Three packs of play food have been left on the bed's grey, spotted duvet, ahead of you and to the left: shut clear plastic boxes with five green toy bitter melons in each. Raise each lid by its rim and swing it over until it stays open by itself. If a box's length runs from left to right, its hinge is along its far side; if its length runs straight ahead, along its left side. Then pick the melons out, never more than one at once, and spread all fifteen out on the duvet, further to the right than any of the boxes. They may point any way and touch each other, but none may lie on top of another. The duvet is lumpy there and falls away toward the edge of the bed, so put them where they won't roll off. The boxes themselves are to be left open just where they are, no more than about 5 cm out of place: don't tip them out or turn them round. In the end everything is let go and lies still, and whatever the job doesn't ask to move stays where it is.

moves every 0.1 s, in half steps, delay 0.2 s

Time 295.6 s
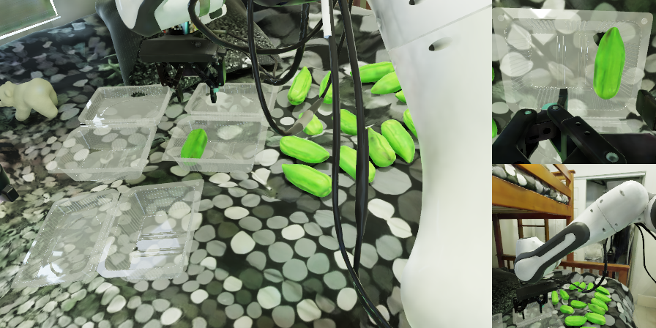C542 R458643460500600500401500515070e516533365

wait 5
R497518500501502516487
R497534500504502530487
R501548496506502541489
R510550490508500545500
R513546485506498547500
R510540482508498548500
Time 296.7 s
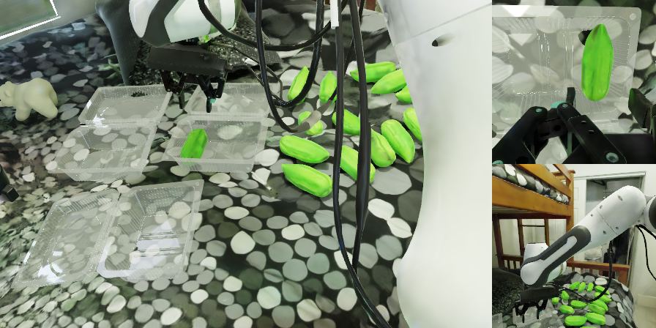C542 R456648461488599503402487517057e518533366

R507536482509498547500
R504538485509498547500
R496552490508496534500
R489568497507496524500
R472580505504496513500
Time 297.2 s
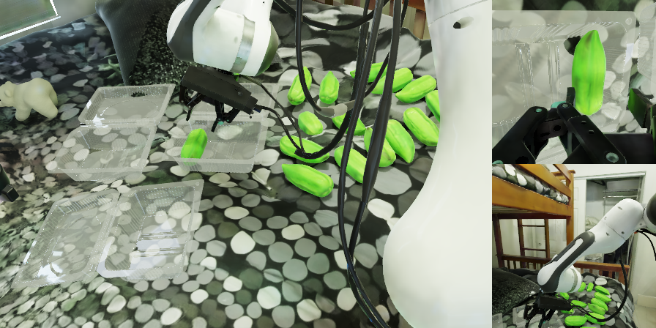C542 R457658459455589508413454518057e531533372

R453584509504496507500
R449572516503498506500
R450558523
R460542525
R470532526
